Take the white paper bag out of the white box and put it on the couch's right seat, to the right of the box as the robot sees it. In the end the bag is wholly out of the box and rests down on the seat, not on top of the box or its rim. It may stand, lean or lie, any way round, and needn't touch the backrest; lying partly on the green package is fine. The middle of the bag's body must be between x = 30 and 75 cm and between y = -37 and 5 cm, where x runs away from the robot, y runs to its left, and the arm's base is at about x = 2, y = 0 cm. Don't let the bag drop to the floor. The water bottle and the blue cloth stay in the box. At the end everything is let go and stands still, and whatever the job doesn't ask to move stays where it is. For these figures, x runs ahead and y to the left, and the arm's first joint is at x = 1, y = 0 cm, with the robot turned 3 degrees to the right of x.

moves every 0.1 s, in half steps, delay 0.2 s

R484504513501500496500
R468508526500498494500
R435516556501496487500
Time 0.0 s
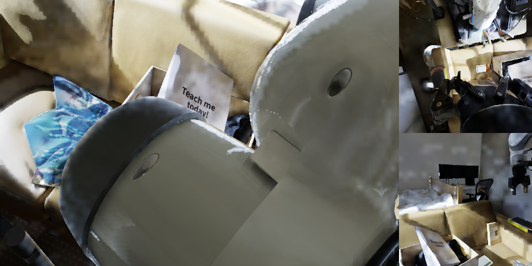C552 R578642349495598481419508559088e505554271

R407522579503496482500
R382528600505494476500
R370530606506494472500
R365530608509494471500
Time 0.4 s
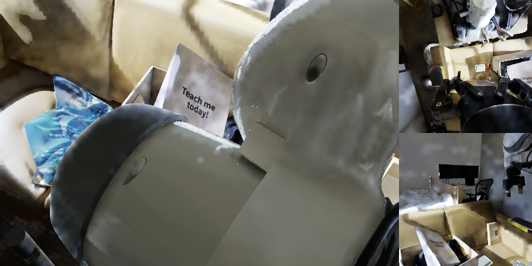C552 R567645359503598480418514556088e504554271

R368530607509494471500
R369532610508494473500
R370536612506496474500
R371536617505496476500
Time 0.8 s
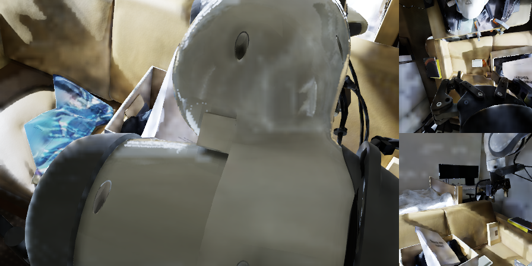C552 R546649375519597483419525552088e503553274

R369532625502496477500
R374530631503494475500
R372530635503494475500
R371532638503494475500
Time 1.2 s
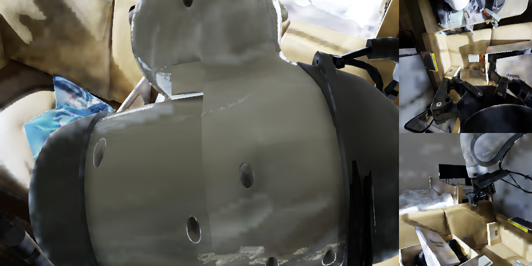C552 R526654390533593487421535550088e504551286

R367534637502494477500
R365536636501496477500
R365538636498498478500
R365550636498498478500
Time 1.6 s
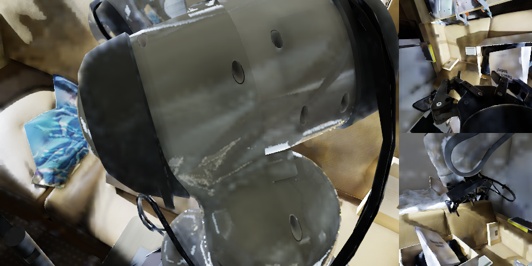C552 R504659409549587493424546546088e509552311

R366562634499500476500
R372580630499500474500
R376594625500500472500
R387616613500500472500
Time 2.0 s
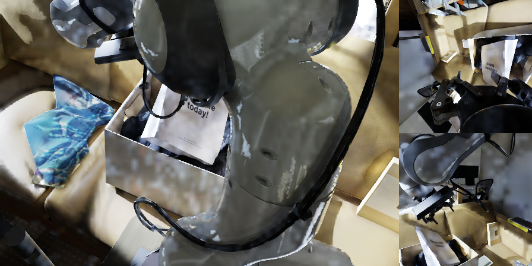C552 R487665424559581497428554544088e510562336

R399630604501500470500
R420636585500500472500
R438636570501500475500
R460608553502502479500
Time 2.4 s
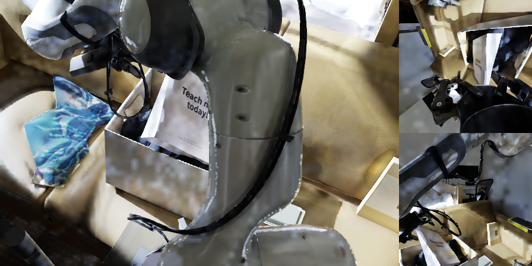C552 R471683437569572500434563542088e499582357

R478578541502504484500
R490536531502504490500
R497506525502504494500
R501488520503504497500
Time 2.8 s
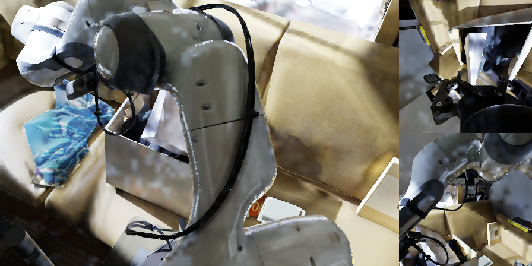C552 R465700441575567500439568541088e489598365

R502480516
R502482511
R502490507
R500496504
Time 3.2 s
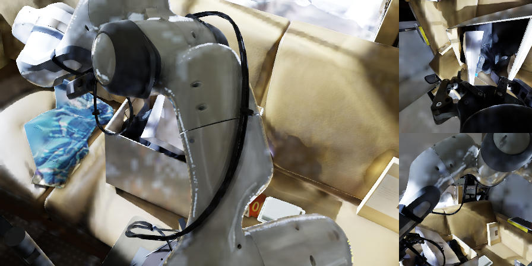C552 R465699443575567500440567543088e488601365

hold
R502504501
hold
hold
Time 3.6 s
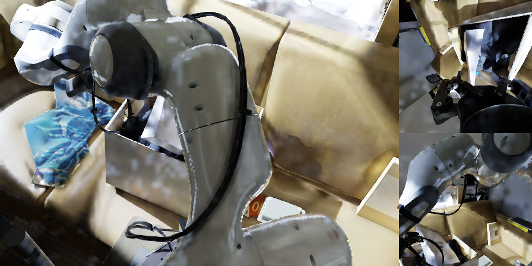C552 R465698443575566500441568543088e487602365

hold
hold
hold
hold
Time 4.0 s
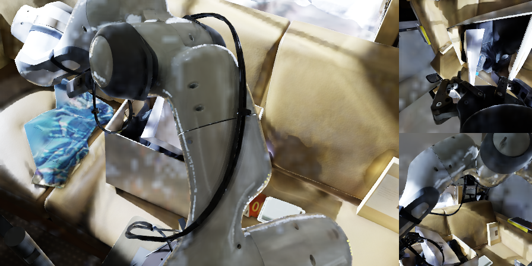C552 R465699443576565500441568543088e487602365

hold
R515514500
R532528500
R556550500
R573570501
R580578499
R581578495
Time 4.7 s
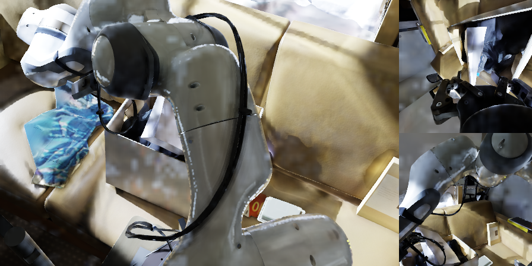C552 R471703444576565499442569542088e489603366

R568566492
R553552491505500504500
R530532490505500504460
R513518490506500502460
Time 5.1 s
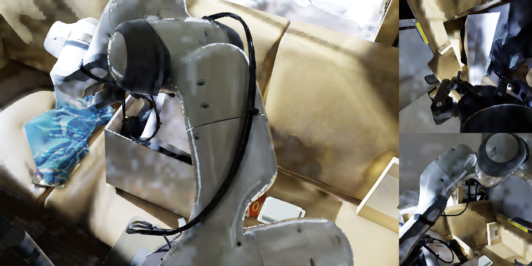C552 R483713445576564499442570541087e494604368

R502508490506500502460
R497506490506500502460
R497506490505500504460
R497506492507500505460
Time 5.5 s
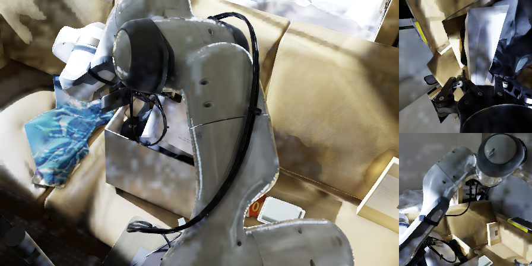C552 R484714445577564499442570541055e495603369

R499502491506500502460
R498504493503500503465
R500506496503500503468
R500506496503500503468
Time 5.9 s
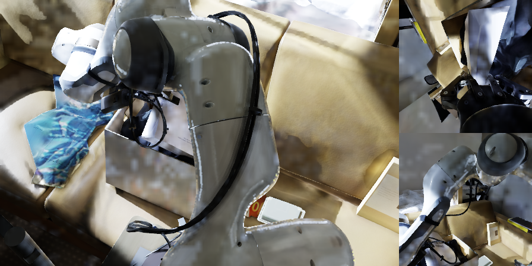C552 R484714444577564500442569542032e495602368

R501506498501502503468
R501506498
R500506500
R498506499
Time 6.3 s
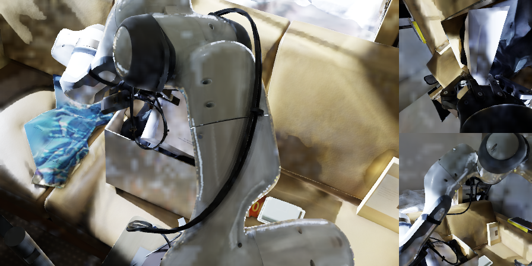C552 R484714444576565501441569543032e496601368

R498506499
R498506499
R498506499
R498506499
R498506499
R498506499
R498506499
R498506499
R498506499
R498506499
R496506499
R496506499
R496504499
R496504499
R498488499
R497472501
R502438501497500501490
R506404500495500502490
R516366491486502503490
R528338479477500504490
R546332464467500502490
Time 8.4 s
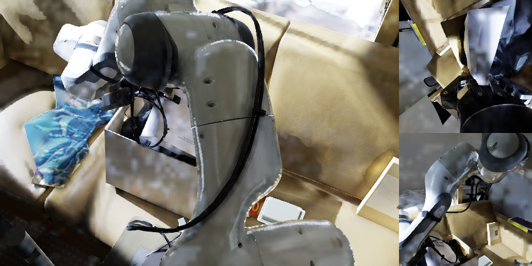C552 R484711444573568498440566545032e498598367

R557342454463500501490
R558368452464498499490
R551392453469496497490
R537420461477494493490
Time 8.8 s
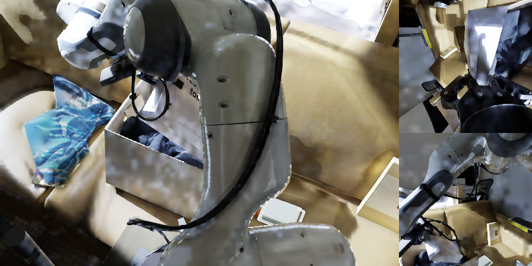C552 R489693441569571486437568538032e502590365

R525438469484492492490
R518448475488492491490
R515452478491492490490
R516450481491492490490
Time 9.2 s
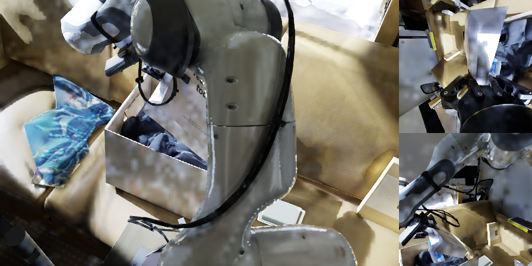C552 R491690439567571481437569535032e504587363

R515448482491492490490
R513452488494492493490
R509464493498494495490
R506480496
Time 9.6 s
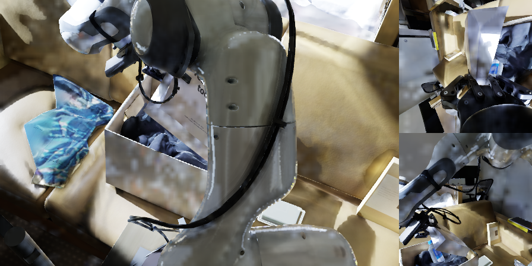C552 R492686437569569480438572531032e504586362

R505496498
R502506501
R501510503
R502508507
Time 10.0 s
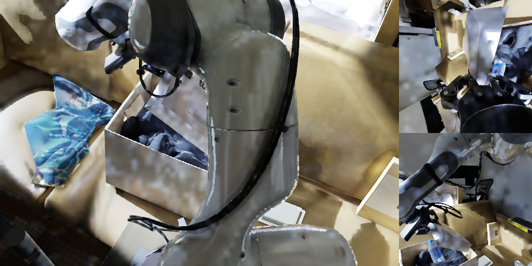C552 R493682436571568481438573529032e504583360

R501506509
R501506509
R499506508
R498506510
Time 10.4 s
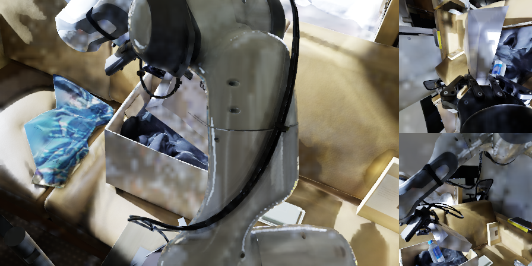C552 R493683436571568480438573529032e504583360

R496506509
R495506507
R495506507
R496504505
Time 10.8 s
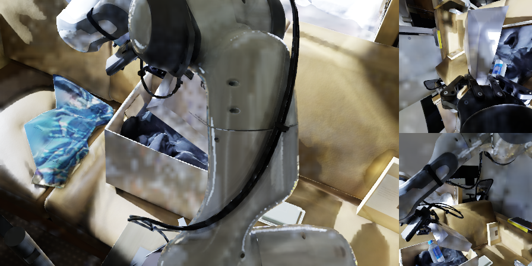C552 R494683436571568481438573529032e504583360

R496502505
R497500503
hold
hold
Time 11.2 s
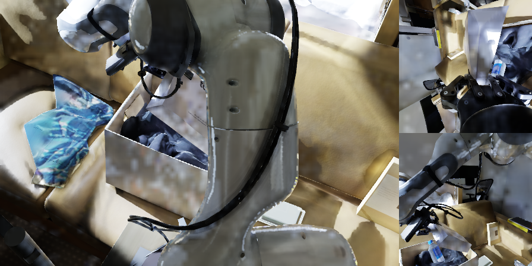C552 R493683437571568481438573529032e504584361

hold
hold
hold
hold
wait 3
